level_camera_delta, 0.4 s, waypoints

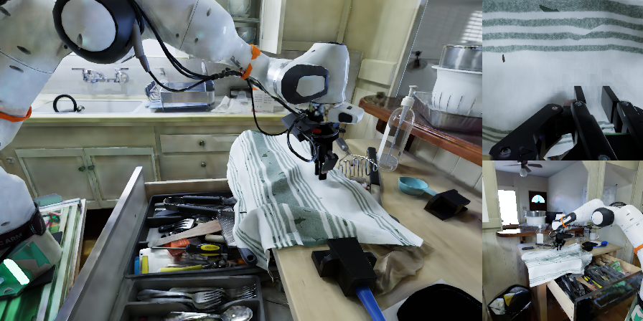R 246 340 600, 12 99 1, -12 1 99, 25. Camera 370, 2 45 89, 100 -4 0

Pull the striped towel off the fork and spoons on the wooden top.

R506515502501500498499
